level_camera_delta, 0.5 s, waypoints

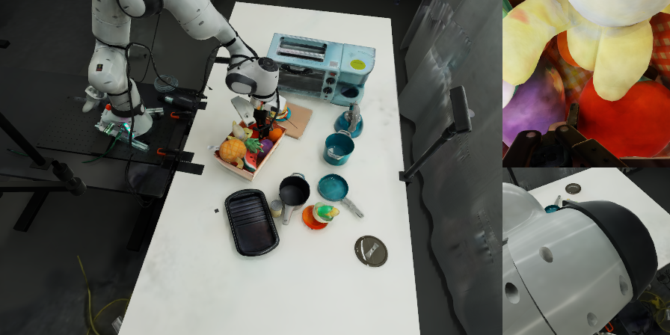R 30 1056 857, -10 99 -3, -45 -2 89, 78. Camera 1112, 1 84 54, 100 -1 0

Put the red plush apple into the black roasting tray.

R502458500500500501460
